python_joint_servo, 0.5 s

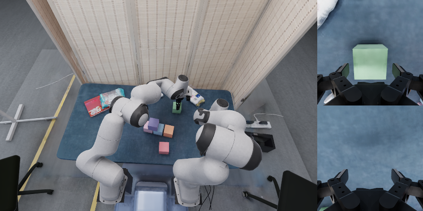R joints -5 -8 -20 -158 -6 151 38, 357 -401 127, 0 0 -100, -98 19 0, 85. L joints -25 47 -18 -83 16 127 2, 568 -193 87, 0 0 -100, -100 7 0, 85. Camera -162 -37 1231, 53 0 -85, 3 -100 2
right.servo_j([-0.079, -0.144, -0.346, -2.766, -0.103, 2.629, 0.655])
right.gripper.move(0.085)
left.servo_j([-0.428, 0.813, -0.311, -1.453, 0.283, 2.218, 0.039])
left.gripper.move(0.085)

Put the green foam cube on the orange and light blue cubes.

left.servo_j([-0.439, 0.855, -0.297, -1.440, 0.290, 2.250, 0.037])
